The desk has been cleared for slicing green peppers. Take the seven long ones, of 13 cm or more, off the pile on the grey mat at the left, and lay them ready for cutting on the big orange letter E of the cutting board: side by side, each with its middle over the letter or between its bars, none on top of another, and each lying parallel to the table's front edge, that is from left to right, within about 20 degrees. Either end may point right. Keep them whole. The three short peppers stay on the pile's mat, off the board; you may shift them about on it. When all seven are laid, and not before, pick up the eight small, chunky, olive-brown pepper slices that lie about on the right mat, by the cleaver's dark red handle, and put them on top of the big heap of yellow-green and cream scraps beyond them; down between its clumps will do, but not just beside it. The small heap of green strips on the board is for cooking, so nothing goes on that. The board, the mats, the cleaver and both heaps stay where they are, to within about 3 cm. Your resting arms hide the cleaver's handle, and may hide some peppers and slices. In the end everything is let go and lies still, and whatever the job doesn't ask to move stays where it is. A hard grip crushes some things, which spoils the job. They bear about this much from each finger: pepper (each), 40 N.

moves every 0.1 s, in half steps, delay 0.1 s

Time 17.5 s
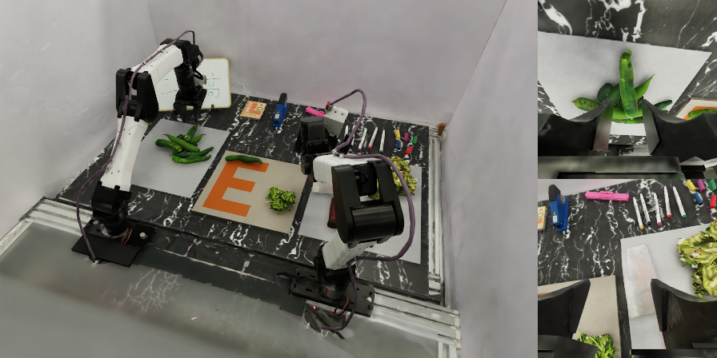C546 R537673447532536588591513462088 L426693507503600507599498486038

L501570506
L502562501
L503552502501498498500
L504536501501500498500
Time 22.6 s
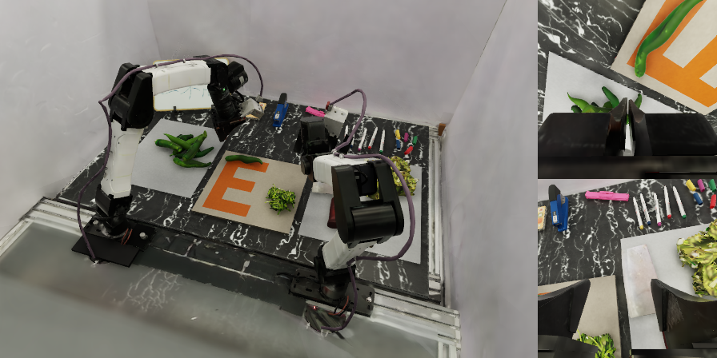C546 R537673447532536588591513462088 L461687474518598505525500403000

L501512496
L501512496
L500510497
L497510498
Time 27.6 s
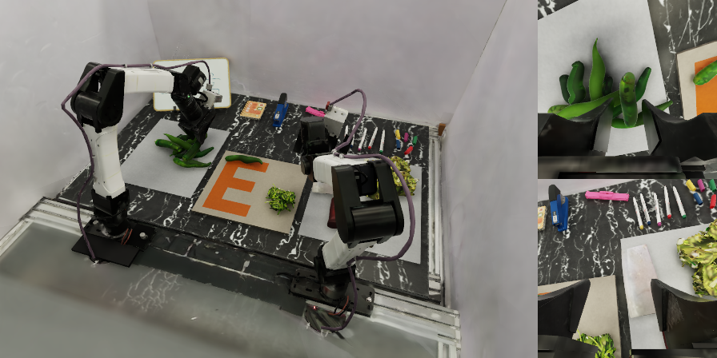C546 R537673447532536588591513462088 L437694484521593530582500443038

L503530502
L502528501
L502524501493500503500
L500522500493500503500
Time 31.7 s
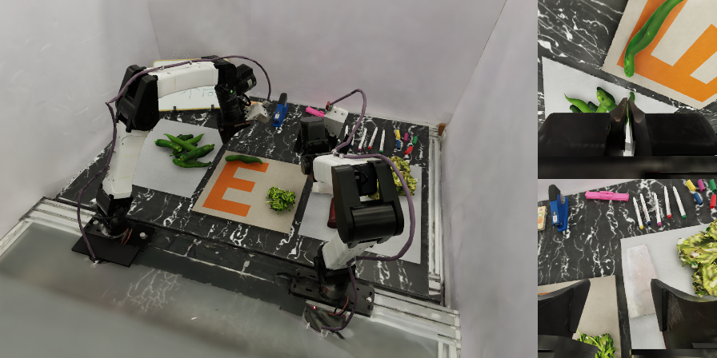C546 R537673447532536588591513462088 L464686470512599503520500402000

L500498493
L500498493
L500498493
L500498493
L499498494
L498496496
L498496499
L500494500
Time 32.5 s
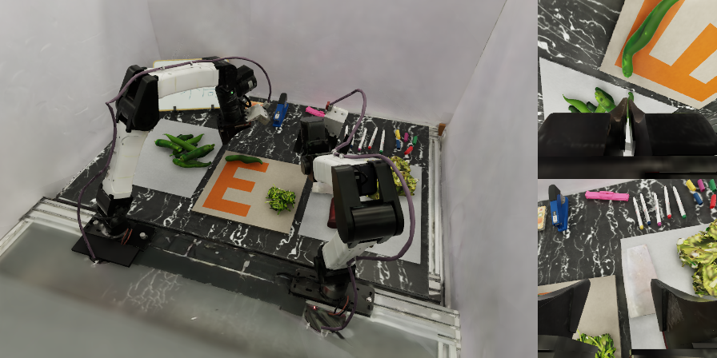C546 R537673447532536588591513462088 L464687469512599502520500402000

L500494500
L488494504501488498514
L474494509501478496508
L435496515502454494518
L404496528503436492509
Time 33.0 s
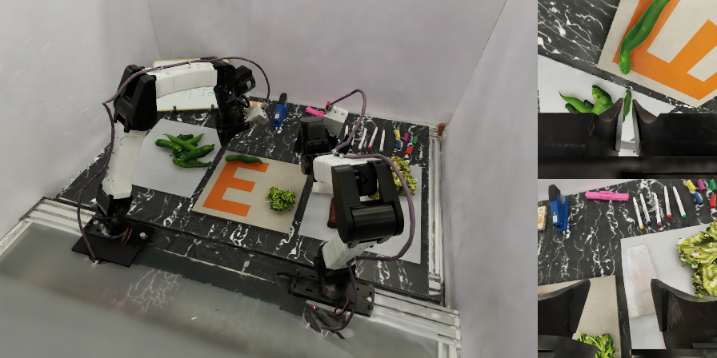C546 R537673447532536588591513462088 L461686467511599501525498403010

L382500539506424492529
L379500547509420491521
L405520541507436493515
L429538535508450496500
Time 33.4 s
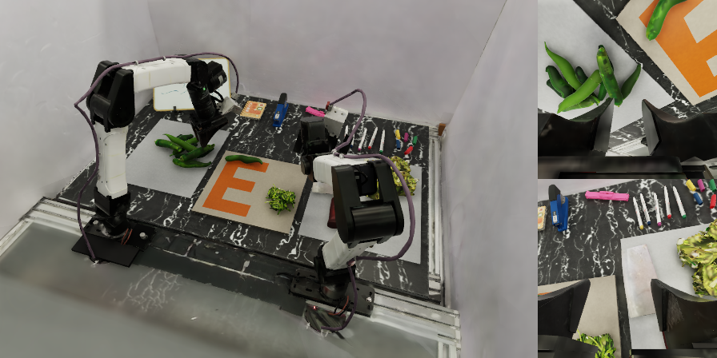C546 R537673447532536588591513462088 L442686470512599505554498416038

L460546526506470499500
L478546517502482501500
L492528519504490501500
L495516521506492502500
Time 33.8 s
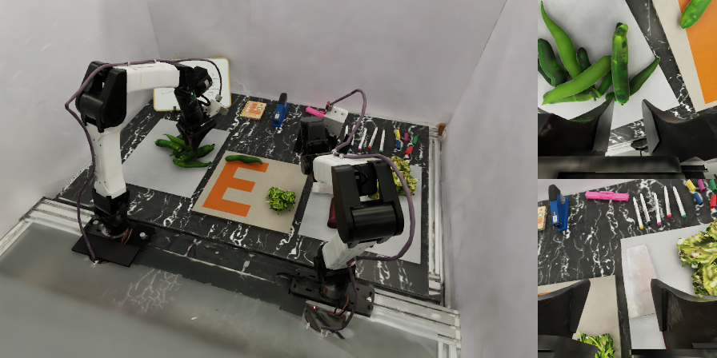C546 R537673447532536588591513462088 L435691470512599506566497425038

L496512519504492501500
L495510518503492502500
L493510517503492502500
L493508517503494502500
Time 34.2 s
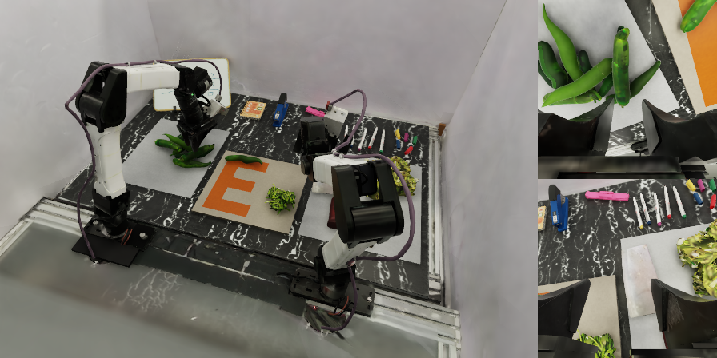C546 R537673447532536588591513462088 L435691471513599507566497425038

L494508515503494502500
L496508509
L498508506
L499508502
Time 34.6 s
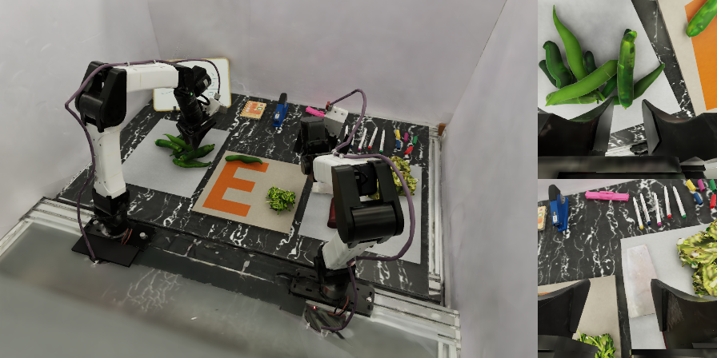C546 R537673447532536588592513462088 L435691473513599510568499427038

L498508499
L498508499
L500508497
L500506497
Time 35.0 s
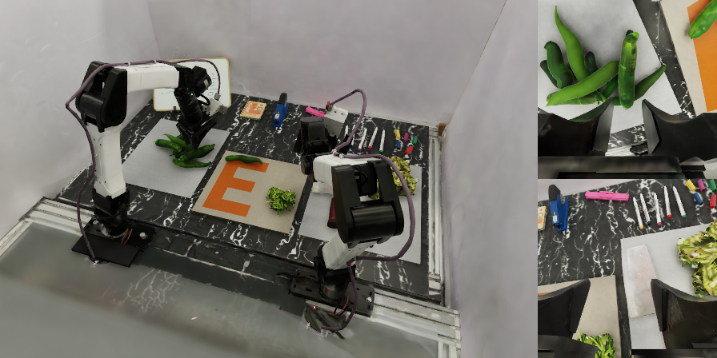C546 R537673447532536588592513462088 L435692473512599510568499427038

hold
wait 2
L507520505502504497500
L512540511506510495500
L510552510505508496500
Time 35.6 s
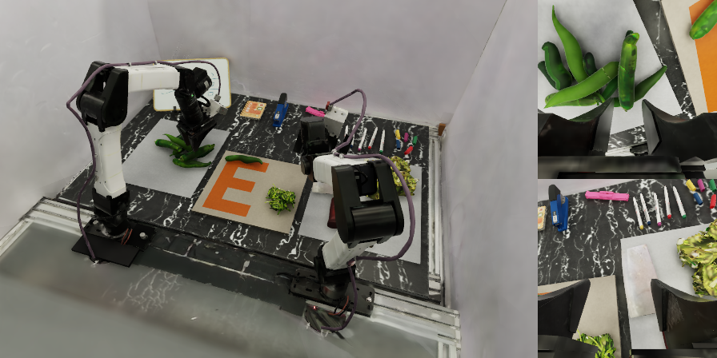C546 R537673447532536588592513462088 L435694473512599509568499427038

L507552507504508498500
L507538505502506497500
L505526503501506498500
L507512505502506497500
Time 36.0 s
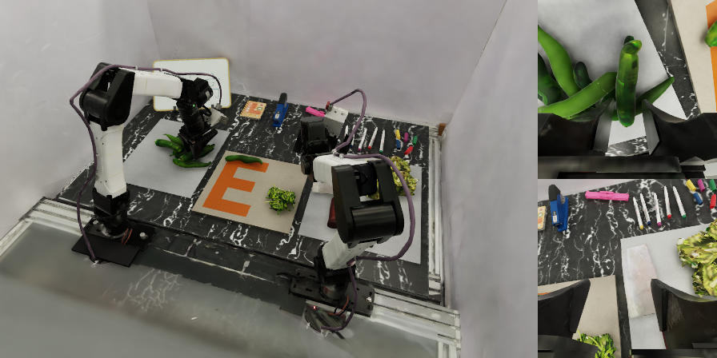C546 R537673447532536588592513462088 L434702472512599509568499427038

L507506505501506498500
L504502501
L504500501
L504500501
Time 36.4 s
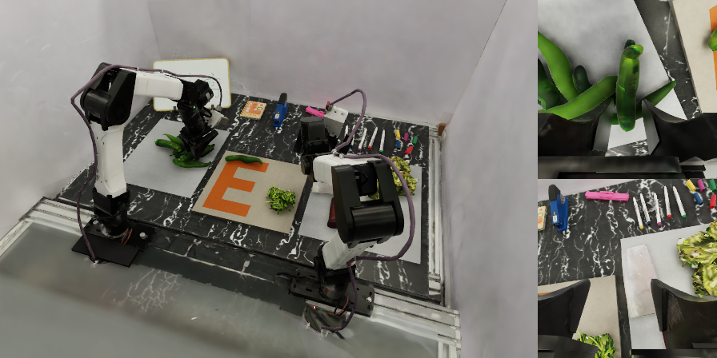C546 R537673447532536588592513462088 L434703473512599509568499426038

L504500501
L504500501
L504498501
L504498501
L504498501
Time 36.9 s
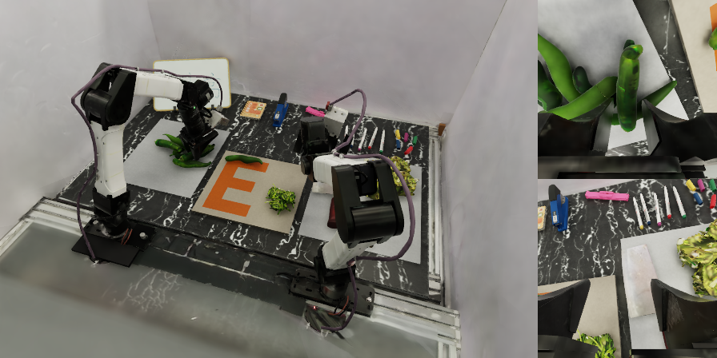C546 R537673447532536588592513462088 L434703473512599509566499425038

L504498501
L504498501
L504498501
hold
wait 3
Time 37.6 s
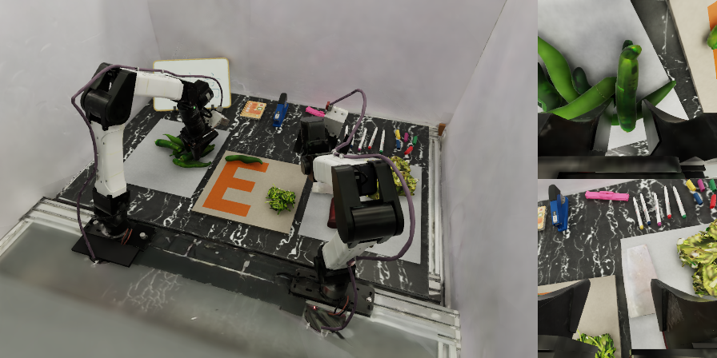C546 R537673447532536588592513462088 L435703473512599509566498425038

hold
hold
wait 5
L498500499500498500461
L498500499500500500461
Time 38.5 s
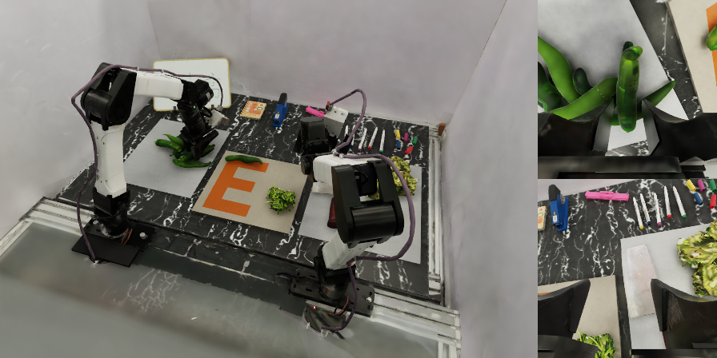C546 R537673447532536588592513462088 L435703473513599509566499425032

L498500499500500500474
L498500499500500500482
L498500499500500500482
L498500499500500500482
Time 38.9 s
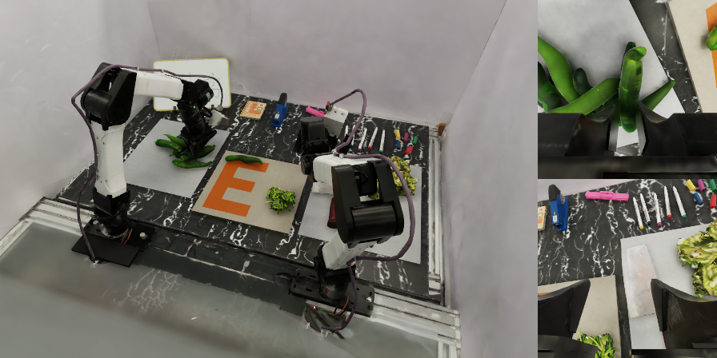C546 R537673447532536588592513462088 L435703473513599509566498425019

L494482488496502502490
L489464478492506504490
L511430474493524503490
L534400473497542500490
L583414466501578498490
L620442448502606497490
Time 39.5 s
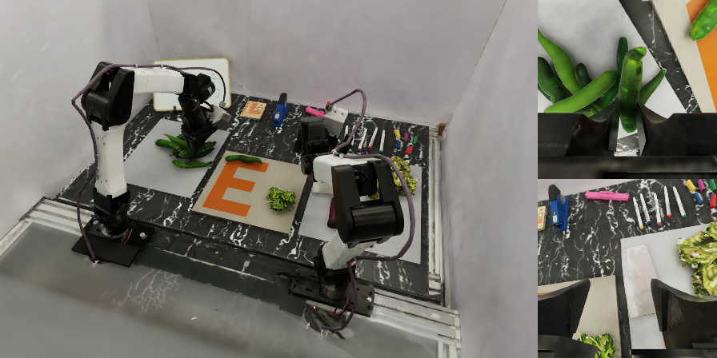C546 R537673447532536588592513462088 L440694472513599507555498417019

L637476430500622500490
L638502429496626502490
L624520443497612505490
L611526454498600503490
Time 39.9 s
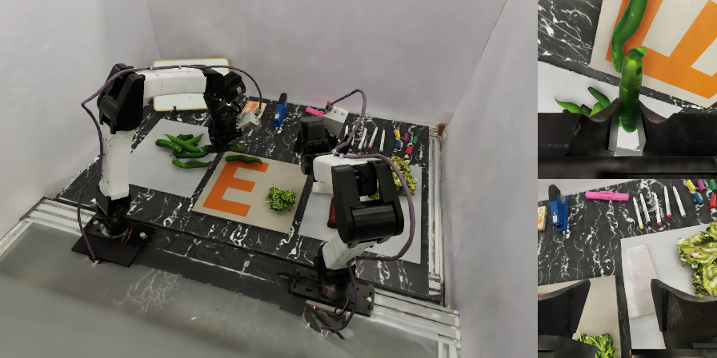C546 R537673447532536588592513462088 L465691463517599499499500400019

L578536469500570500490
L550546481500546500490
L519550491500524500490
L504548498500512500490
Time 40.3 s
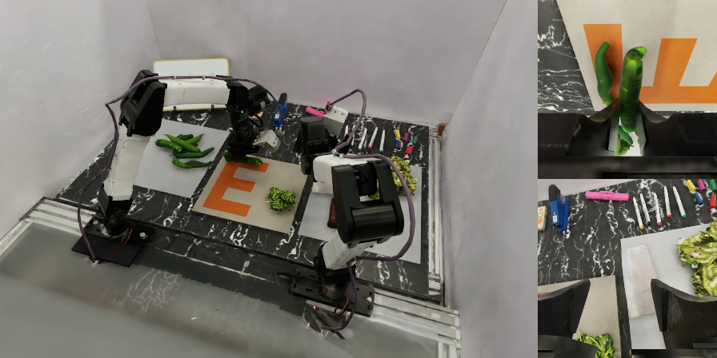C546 R537673447532536588592513462088 L475696458516599495472499404019

L495544497499506502490
L495540494498506503490
L496534495496504502490
L493532493496504502490
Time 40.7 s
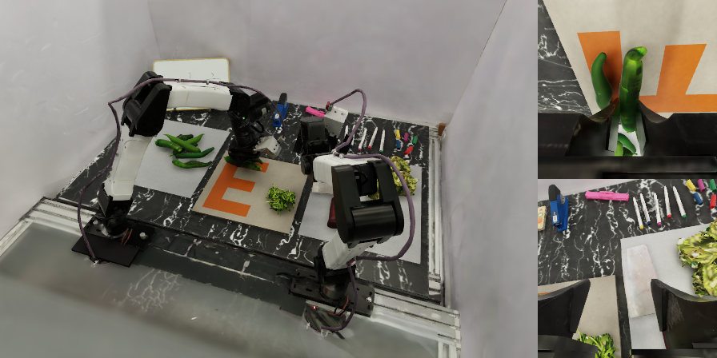C546 R537673447532536588592513462088 L476701458516599495470500405019

L490524493496504502490
L491518491496504502490
L493514493496504502490
L495512494
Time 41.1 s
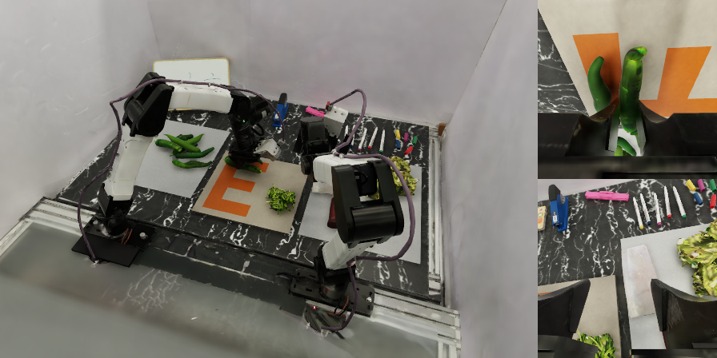C546 R537673447532536588592513462088 L476703458516599494470499405019

L493512493498504503490
L493512493496504502490
L493512493
L493508495
L497504498
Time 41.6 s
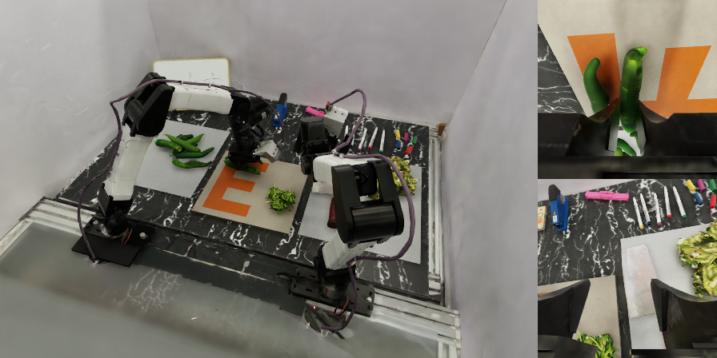C546 R537673447532536588592513462088 L475704458515599493468498405019

hold
hold
L498502499499500502514
L497500500499500502513
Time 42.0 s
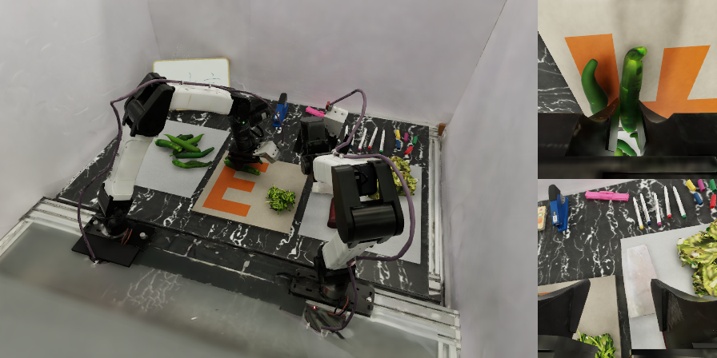C546 R537673447532536588592513462088 L475704457515599493468498405019

L497500500499500502512
hold
hold
hold
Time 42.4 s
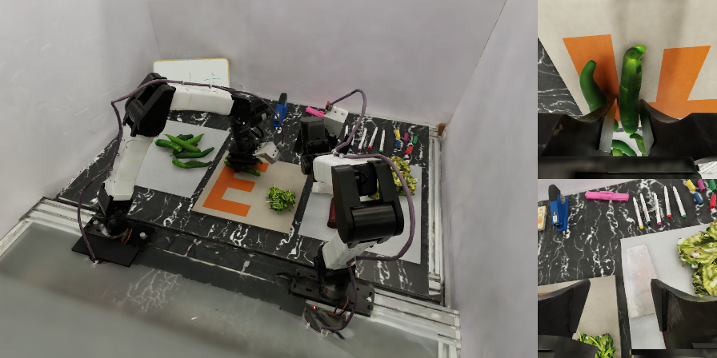C546 R537673447532536588592513462088 L475705457515599492467497406031

hold
L495470497
L491442491496498502500
L473410500500488497500
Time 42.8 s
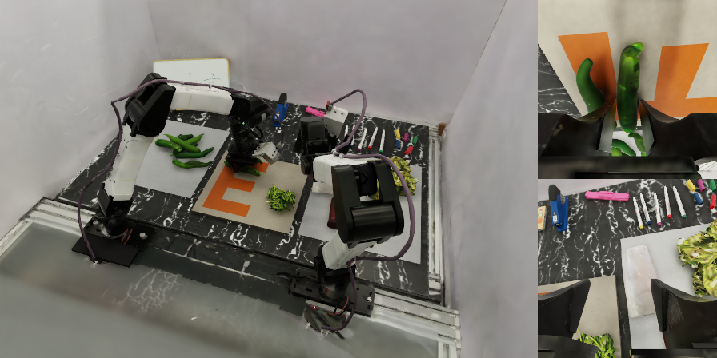C546 R537673447532536588592513462088 L474704456513599491468495406031

L459384510503478492500
L414402518505462489505
L386418523508450486505
L361450517506442487507
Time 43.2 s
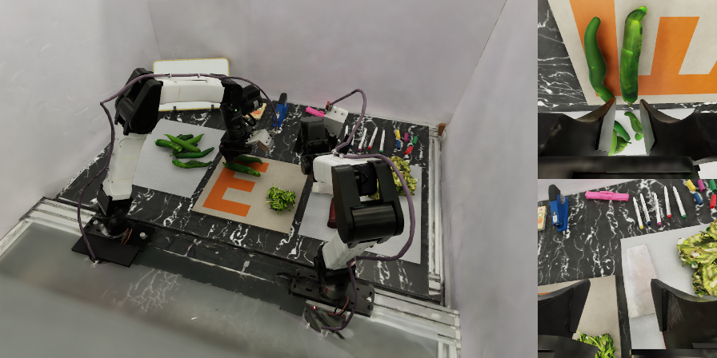C546 R537673447532536588592513462088 L463693459515599492480496402035

L360472518506440487500
L377486521509446487506
L393492523511450488500
L426506521511462488500
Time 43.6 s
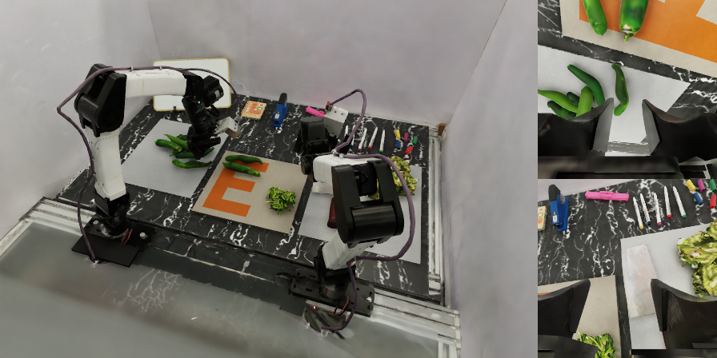C546 R537673447532536588592513462088 L439691461518598497509495401041

L450522519512472489500
L476526510509484491500
L492524504507490493500
L506506509510494493500
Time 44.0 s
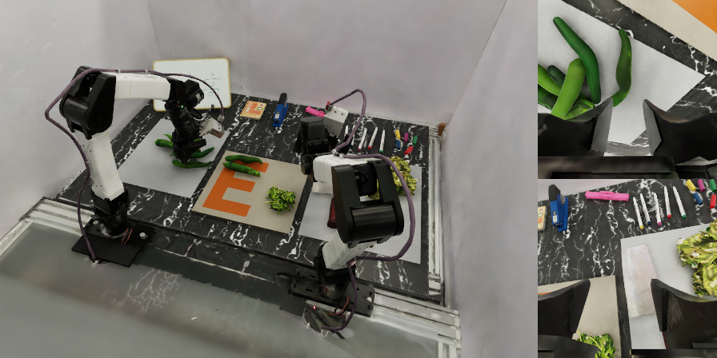C546 R537673447532536588592513462088 L431696461519598498519495402041

L510496510510494493500
L509490509509494494500
L507488507507496493500
L505488506506496495500
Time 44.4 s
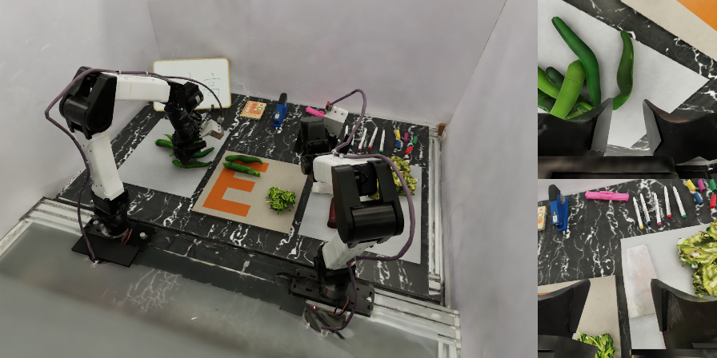C546 R537673447532536588592513462088 L431698461519598500520496402041

L505490506506496495500
L504490505508496496500
L505490503505496496500
L503494502
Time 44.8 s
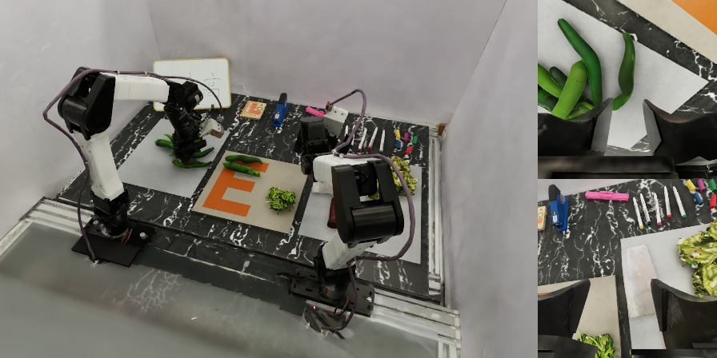C546 R537673447532536588592513462088 L431697462521598502521497402041

hold
hold
hold
L504520505502500501500
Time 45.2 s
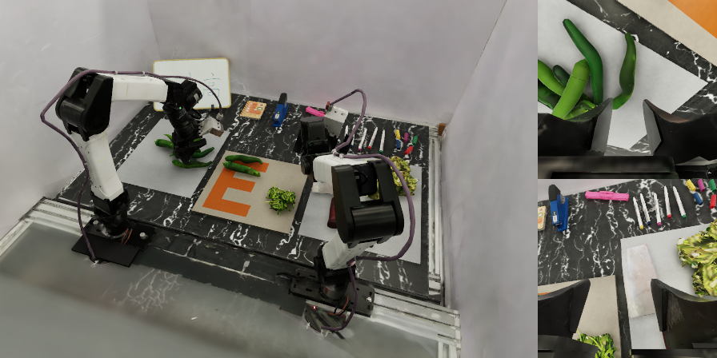C546 R537673447532536588592513462088 L431696462522598503522498402041

L506538509504500501500
L505552506
L502558501499500502500
L498552499497502505500
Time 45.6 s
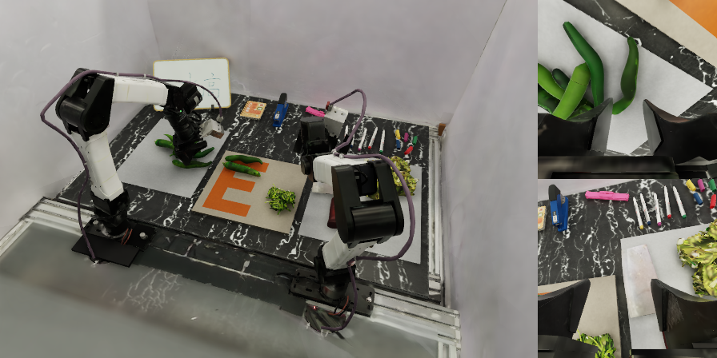C546 R537673447532536588592513462088 L432700463523597505523500403041

L497544498495502507500
L498532496497502505500
L495524497497502505500
L495520497497502505500
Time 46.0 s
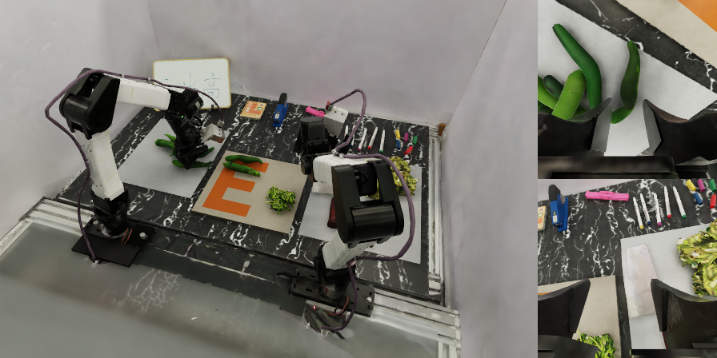C546 R537673447532536588592513462088 L432703463523597505523500403041

L496518495497502505500
L496518492494502505500
L495518494494502505500
L495516494497502505500
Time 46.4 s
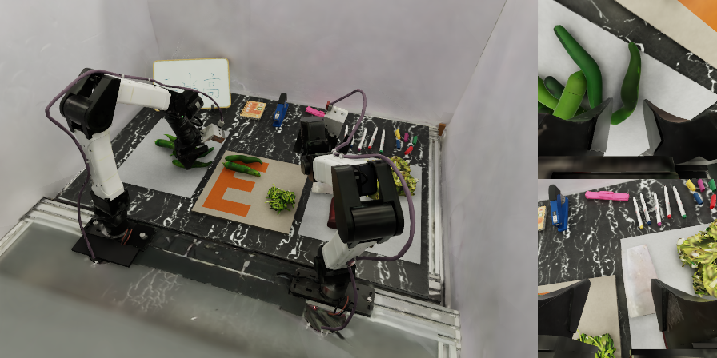C546 R537673447532536588592513462088 L432704463523597505523499403041

L496510495
L497504498
hold
L498498503
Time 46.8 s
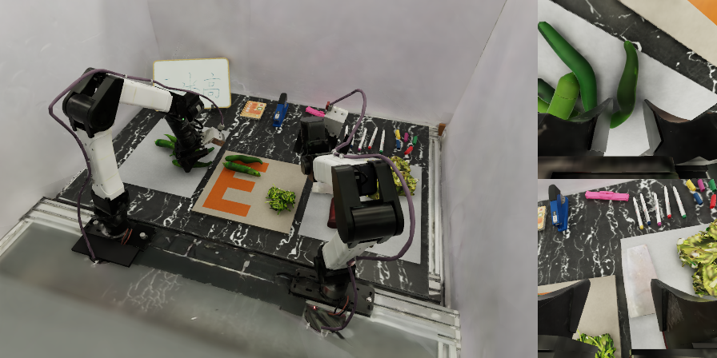C546 R537673447532536588592513462088 L431706462521598503523498403041

hold
hold
hold
hold
hold
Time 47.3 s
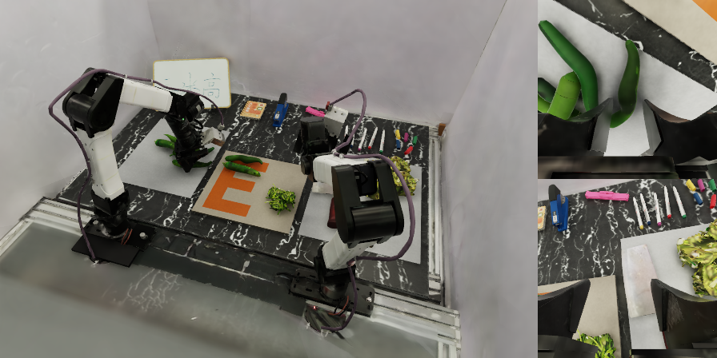C546 R537673447532536588592513462088 L431706462521598503522498403041

hold
L502498501500500500460
L502498501500500500460
L502498501500500500472
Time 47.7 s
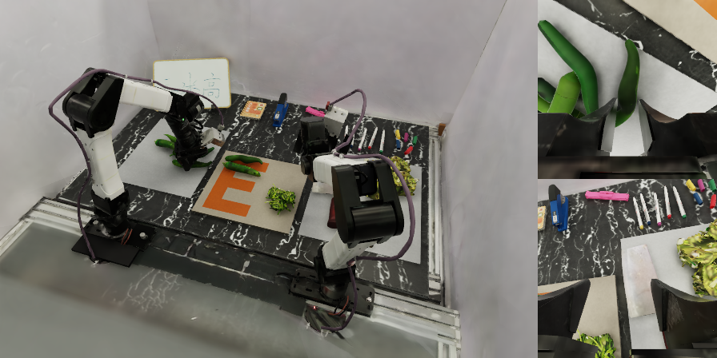C546 R537673447532536588592513462088 L431706462521598503522498403017

L502498501500500500484
L502498501500500500484
L502498501500500500484
L499488494497500500490
L496478488494500501490
L493452485492498501490
L493428485492498501490
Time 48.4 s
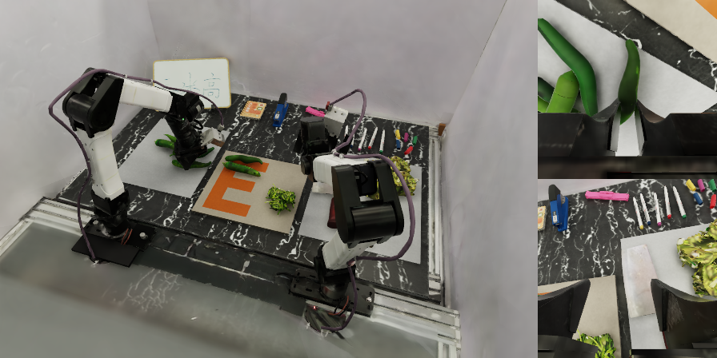C546 R537673447532536588592513462088 L430705461519598501522496403017

L528402485498500499490
L559386478502504494490
L603416462503512492490
L631452450502516494490
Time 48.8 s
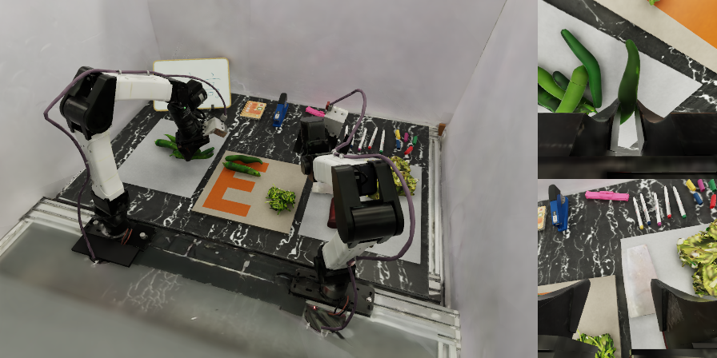C546 R537673447532536588592513462088 L439692461522598502517499401017

L638488440498518496490
L639506442496518499490
L628520453496514499490
L620522462497512498490
